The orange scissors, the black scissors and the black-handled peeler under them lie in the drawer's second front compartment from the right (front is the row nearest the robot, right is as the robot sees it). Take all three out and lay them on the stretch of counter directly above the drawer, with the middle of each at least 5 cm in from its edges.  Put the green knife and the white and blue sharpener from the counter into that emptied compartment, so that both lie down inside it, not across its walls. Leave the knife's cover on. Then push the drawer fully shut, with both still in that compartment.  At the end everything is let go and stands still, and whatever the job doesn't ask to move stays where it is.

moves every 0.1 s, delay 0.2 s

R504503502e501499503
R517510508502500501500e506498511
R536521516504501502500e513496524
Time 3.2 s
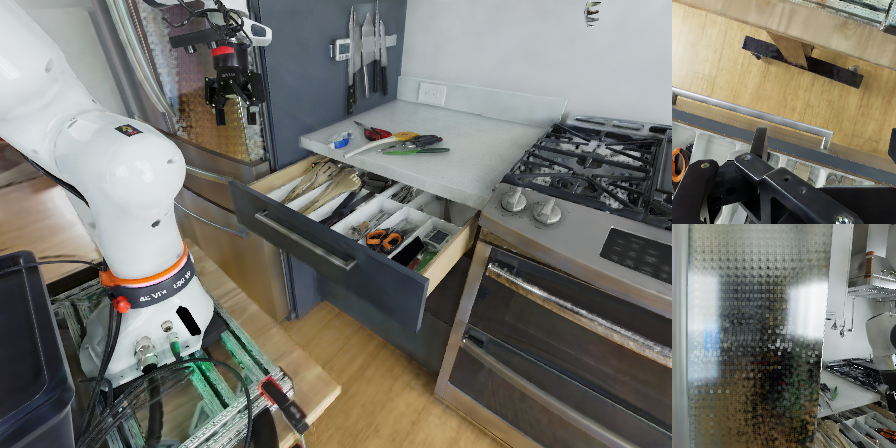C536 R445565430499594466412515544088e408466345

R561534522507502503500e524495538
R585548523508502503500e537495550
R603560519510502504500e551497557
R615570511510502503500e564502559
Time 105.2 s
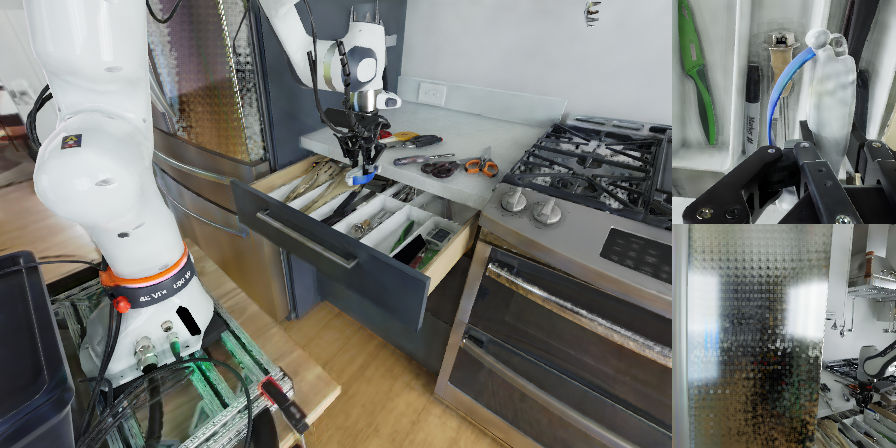C536 R517606453498600498419499558027e456475377

R515513470502503497490
R517517466502503497490
R514513473501503498490
R515515472501503498490
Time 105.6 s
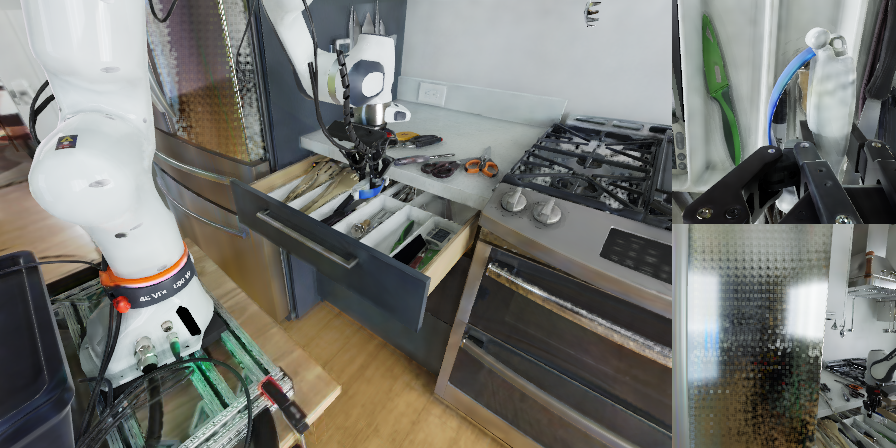C536 R521611443498600499421499561027e457475375

R517517472502503498490
R520522468502503497490
R517519475502502498490
R516525478
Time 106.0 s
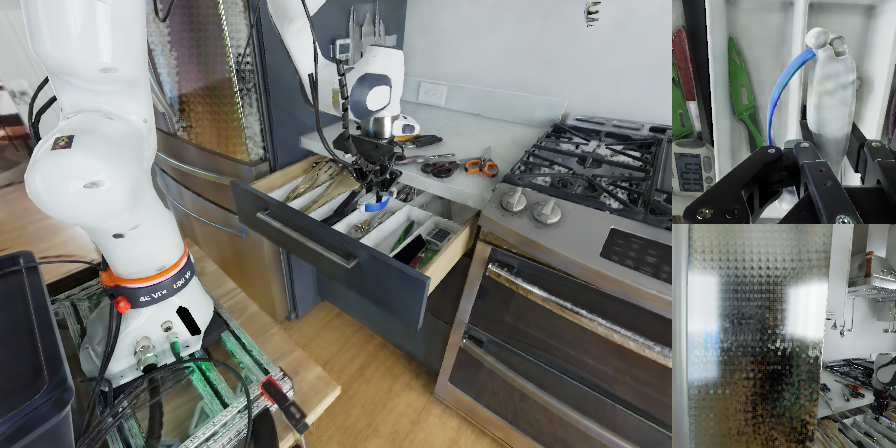C536 R525615433498600499423499564027e459475373

R515530480501501498490
R516536478501501497490
R513541483
R510541490
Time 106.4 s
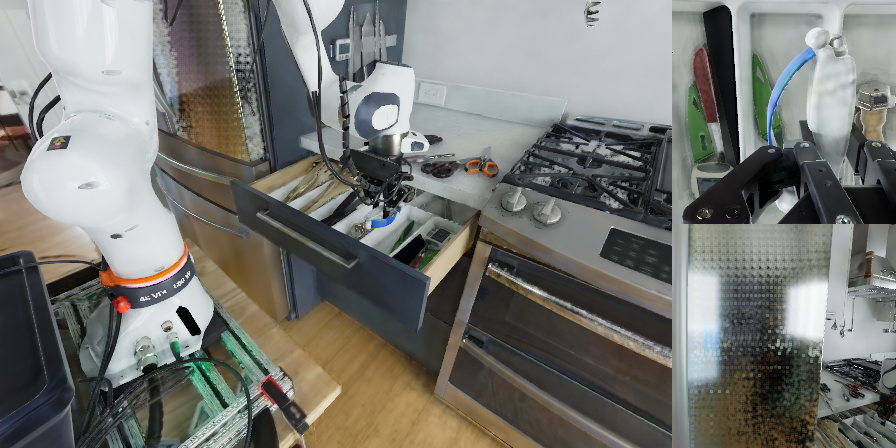C536 R529622425497600500425498567027e463477372

R507537497
R505532501
R506526503
R507517505
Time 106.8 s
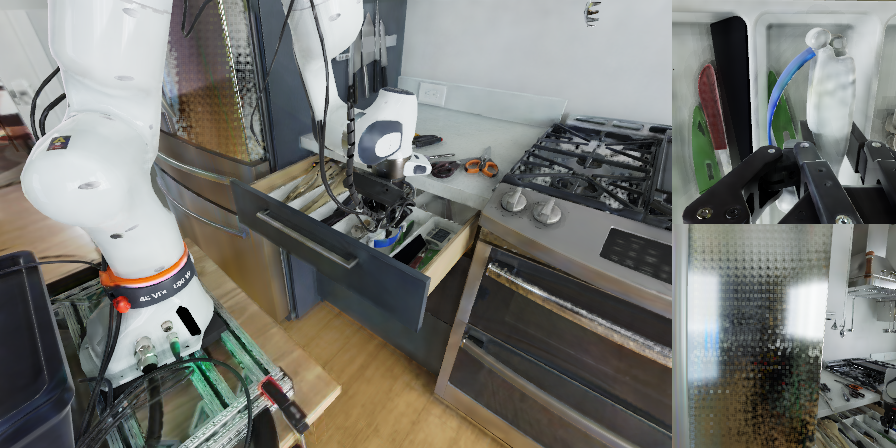C536 R530633421497600500425498567027e470482373

R508513505
R509512504500500497490
R509512503500500497490
R509513502500500497490
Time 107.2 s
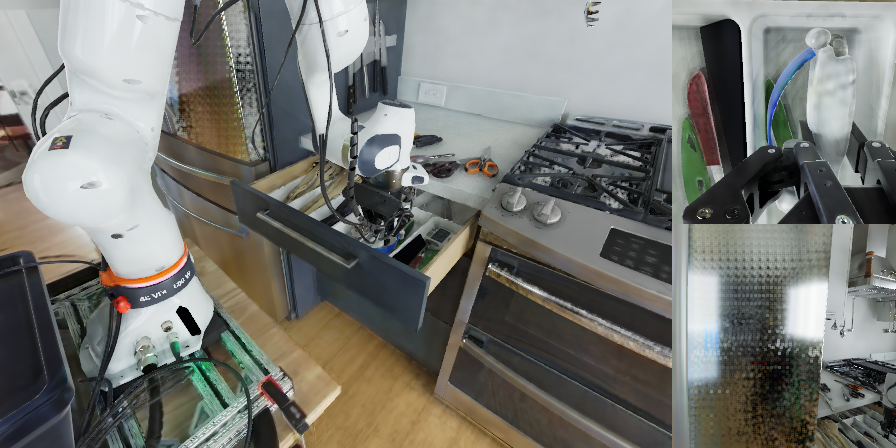C536 R529638420497600500425498566027e473485374

R508513502500500497490
R508513503500500497490
R508511504500500497490
R508508504500500497490
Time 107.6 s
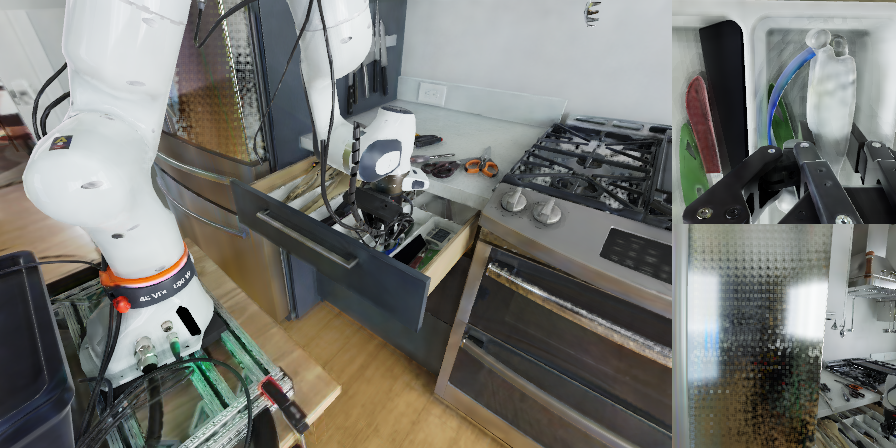C536 R529641420497600500425498566027e475486374

R508506504499500497490
R508504504499500497490
R508503504500500497490
R507503504500500497490
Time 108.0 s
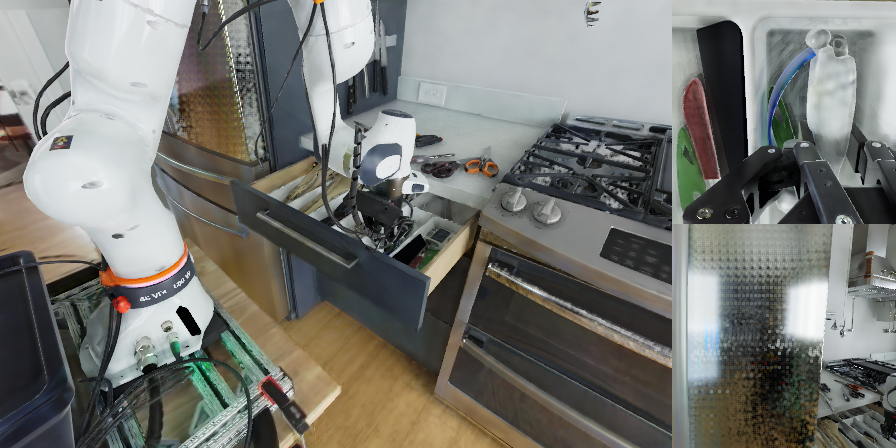C536 R529643420497600500425498566027e476487375

R506503503
R504503502
R502502502
hold
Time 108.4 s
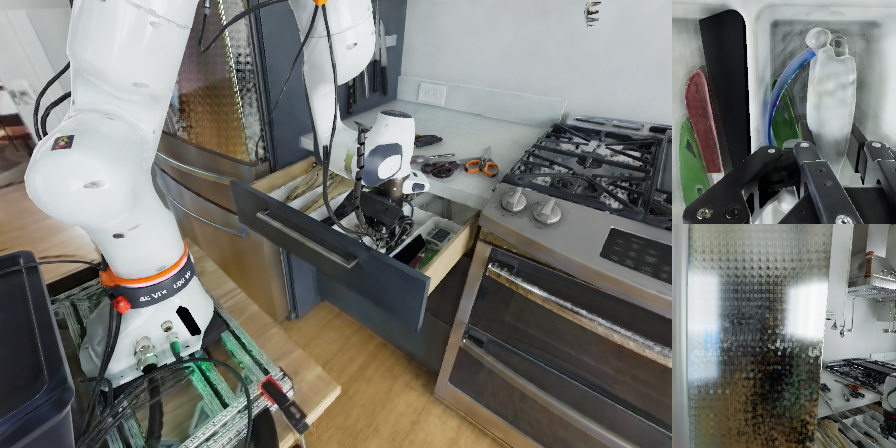C536 R531643420499600500425499566027e476488375

hold
hold
hold
hold
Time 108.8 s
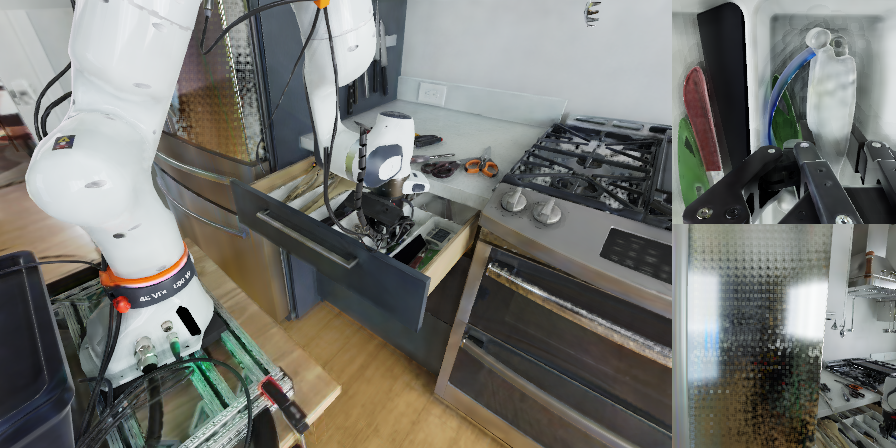C536 R531644421500600500425500566027e477488376

R499499499500500500514
R499499499500500500508
R499499499500500500508
hold
hold
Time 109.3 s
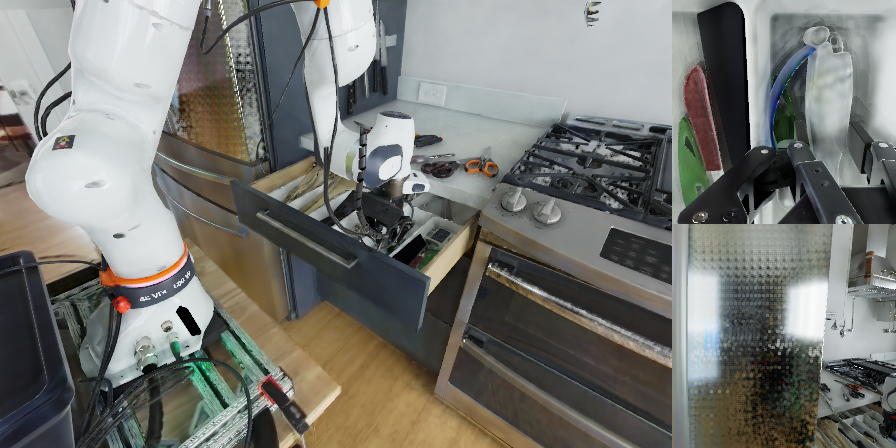C536 R531644421500600500425500566035e477488376

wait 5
R499490499
R499480499
R498465499
R495452498
R485443494
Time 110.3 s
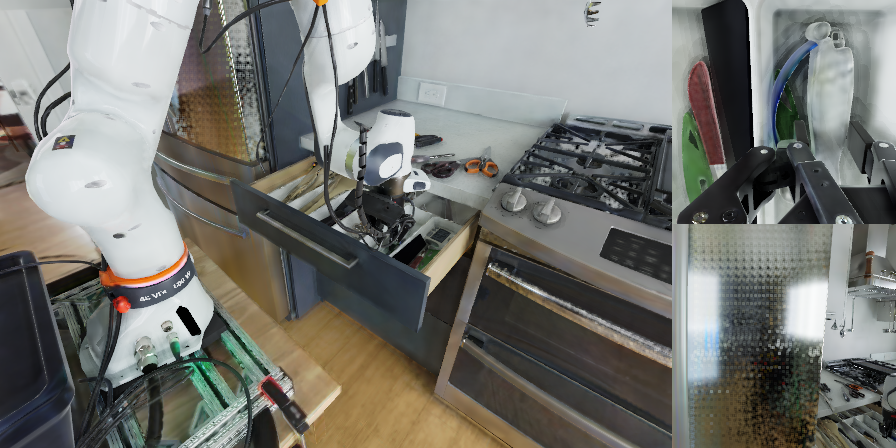C536 R533642421501600501425500566035e475487375

R477439490
R468440485499500503500
R462443482499499503500
R463454483499499503500
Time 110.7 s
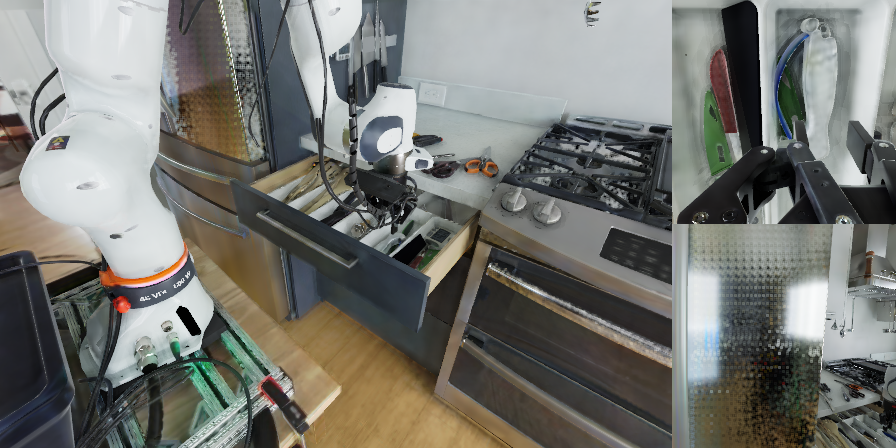C536 R532627421502600501426501567035e467479372

R467463485
R475476489
R483487492
R488494495500499503500
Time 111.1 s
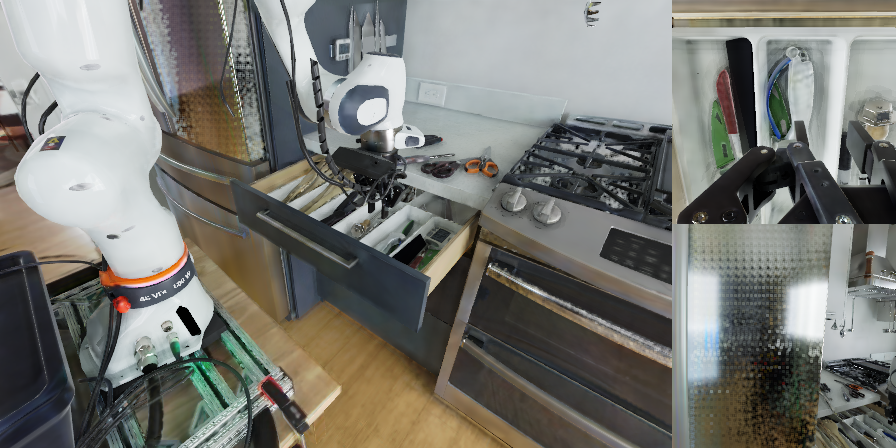C536 R525614418502600500426502567035e453471368

R491497497500499503500
R492498498500499503500
R493497499500499503500
R494497500
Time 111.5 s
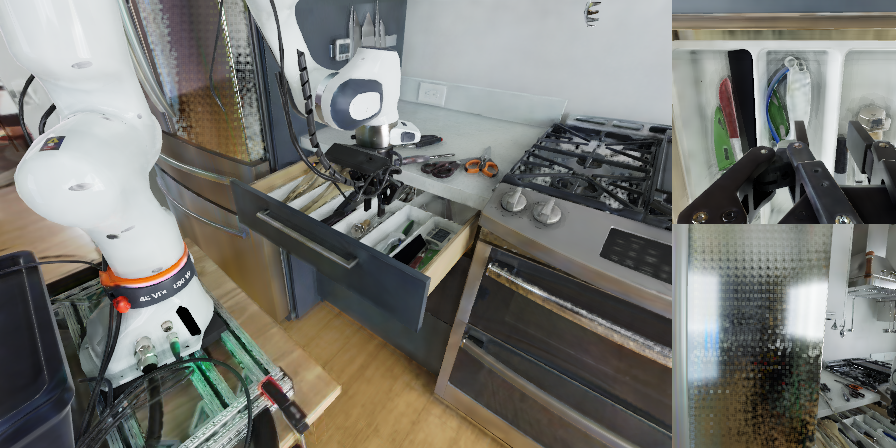C536 R523613417502600500426502567035e449469367

R496497500
R498498500
hold
hold
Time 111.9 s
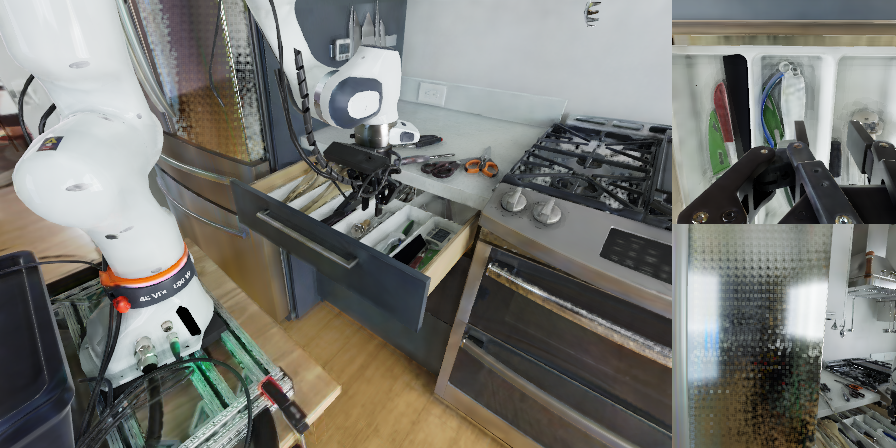C536 R521612416500600500425500567035e448469367

hold
hold
R489501495500500500465
R478501489500500500465
R466501483500500500468
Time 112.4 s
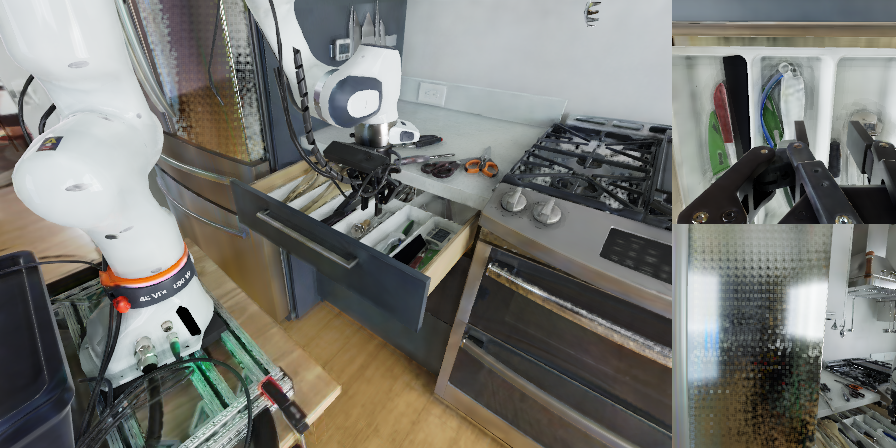C536 R521612416500600499425500566033e447469367

R460499480501500499479
R458498478501500497489
R470497483501500496500
R469497484501500495500
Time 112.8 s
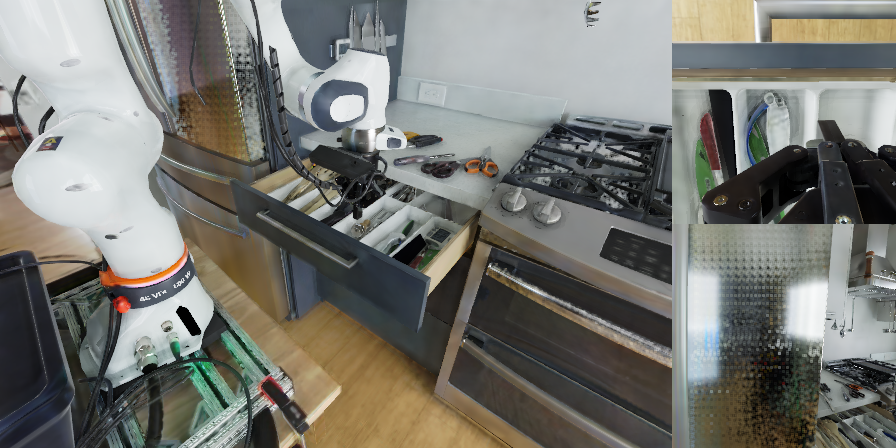C536 R511613412496600499426498567000e442467366

R467497484501500496500
R462498483501499496500
R470497487501499495500
R471502486501499495500
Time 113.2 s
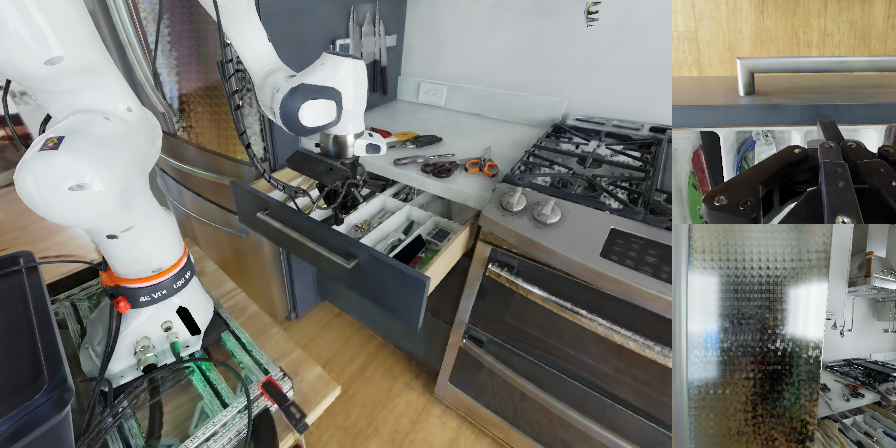C536 R500614406496600499426498567000e432465365

R471507485502499495500
R468513484502500496500
R477510488502500496500
R486520493501499496500
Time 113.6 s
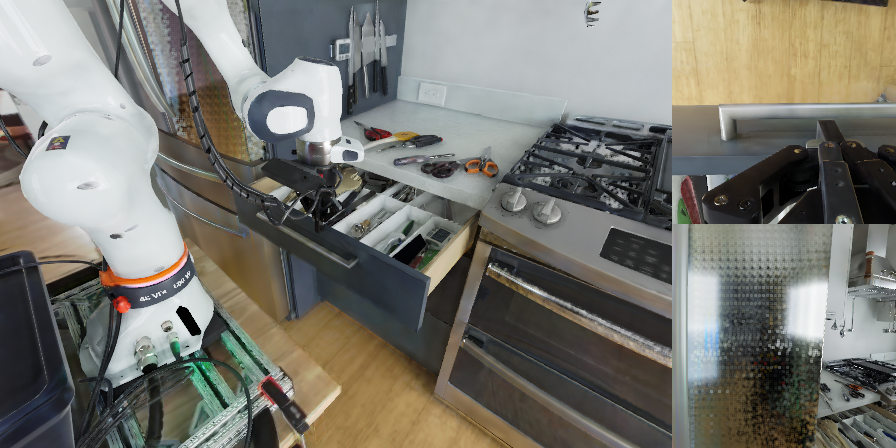C536 R489616401496600498426498567000e423465363

R495529497502499496500
R498541500502500497500
R498537503
R502539509
